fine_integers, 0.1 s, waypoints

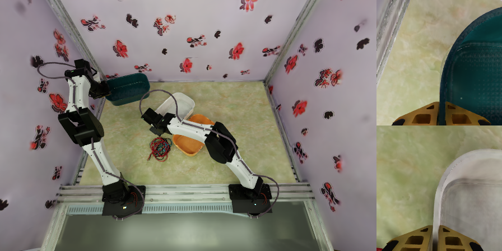R 345 152 75, 53 24 -82, 72 -63 28, 3. L 500 444 163, 43 -2 -90, 34 -92 18, 3. Camera -113 0 851, 50 -1 -86, -1 -100 0
34472,15199,7498,26468,13415,9440,289,49968,44370,16322,29138,5729,6474,290

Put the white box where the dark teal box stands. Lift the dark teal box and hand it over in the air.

34357,15884,3641,26950,13652,9194,9,50336,43861,14567,28764,5668,5776,4
